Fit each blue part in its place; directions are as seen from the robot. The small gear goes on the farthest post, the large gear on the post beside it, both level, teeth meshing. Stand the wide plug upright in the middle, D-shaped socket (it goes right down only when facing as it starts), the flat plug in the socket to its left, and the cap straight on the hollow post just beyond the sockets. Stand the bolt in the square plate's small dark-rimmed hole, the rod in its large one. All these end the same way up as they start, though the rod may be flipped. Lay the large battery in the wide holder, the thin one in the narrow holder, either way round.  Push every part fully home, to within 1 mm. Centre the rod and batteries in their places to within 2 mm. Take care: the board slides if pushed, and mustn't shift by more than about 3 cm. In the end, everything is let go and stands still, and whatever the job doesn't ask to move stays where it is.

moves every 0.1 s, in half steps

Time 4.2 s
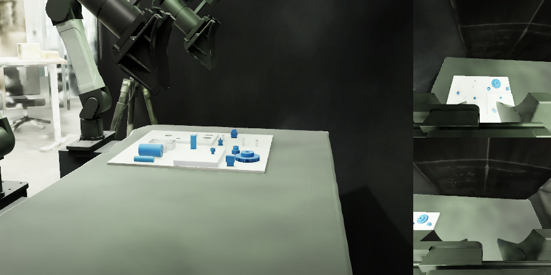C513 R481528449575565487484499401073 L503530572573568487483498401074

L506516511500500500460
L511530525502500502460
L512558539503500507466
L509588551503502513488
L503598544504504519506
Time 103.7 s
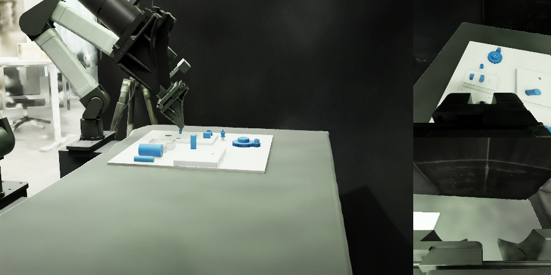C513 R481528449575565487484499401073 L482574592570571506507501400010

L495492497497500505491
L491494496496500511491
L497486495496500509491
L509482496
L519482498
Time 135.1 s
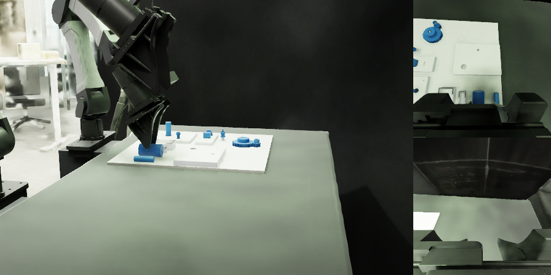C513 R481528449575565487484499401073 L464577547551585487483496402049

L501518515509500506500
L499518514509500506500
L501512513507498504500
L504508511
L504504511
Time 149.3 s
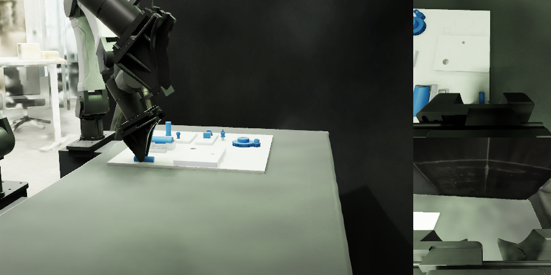C513 R481528449575565487484499401073 L461583536548588493485500401029

L500498498500500500471
L500498500500500500471
L500498498500500500486
L500498500500500500489
L500498498500500500489
L500498498500500500489
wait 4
L503490497496500499490
L506482493493500496490
L506472489489500494490
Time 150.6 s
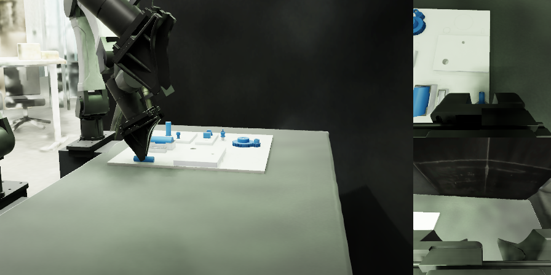C513 R481528449575565487484499401073 L461582536548587492485499401012

L509460486486500491490
L508444490488500491490
L506430493491500494490
L514412513493502494490
L525398528491502494490
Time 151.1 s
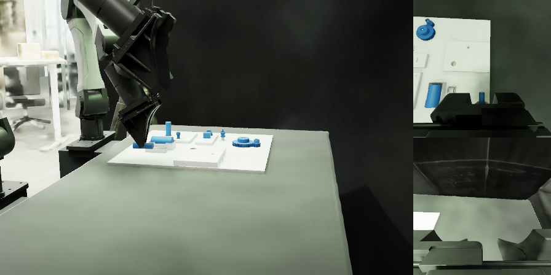C513 R481528449575565487484499401073 L461573539548587491485498401012

L528426551493504492490
L526458559495508493490
L517486563500510498490
L505516571508512502490
L498532567509512504490
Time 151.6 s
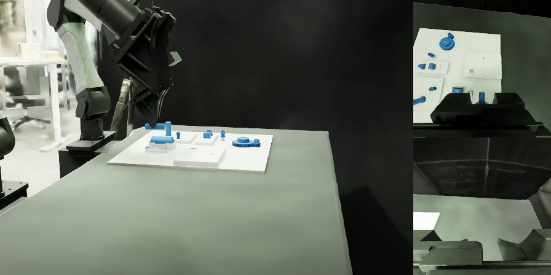C513 R481528449575565487484499401073 L466566552551585490487497401012

L498534557507512504490
L501520535502512500490
L499522522502510500490
L499526516500510498490
L497530516500506500490
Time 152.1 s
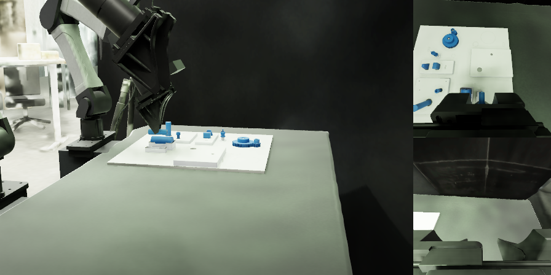C513 R481528449575565487484499401073 L467571559550586490483498401012

L495520513
L497516505
L498516502
L496522501
L495520503
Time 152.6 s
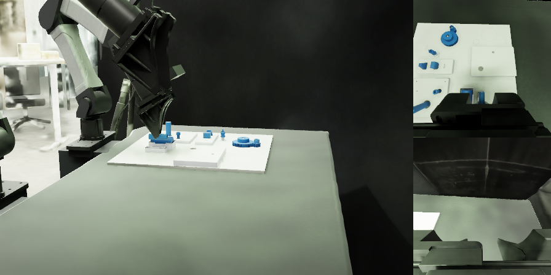C513 R481528449575565487484499401073 L467574560550586490482499402012

L495520503
L497522503
L495520503
L495514505
L495510503
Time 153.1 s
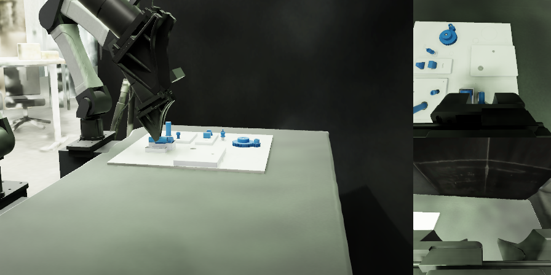C513 R481528449575565487484499401073 L467576560550586489482498402012

L495510503
L495510503
L495510503
L497506503
L500504502
L500500500
